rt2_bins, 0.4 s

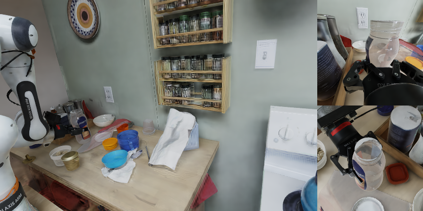R 479 247 84, 95 -17 -26, -17 -98 2, 72. Camera -97 -643 516, 80 50 -34, 50 -86 -10

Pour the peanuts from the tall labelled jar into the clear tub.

0 127 128 126 129 130 128 1
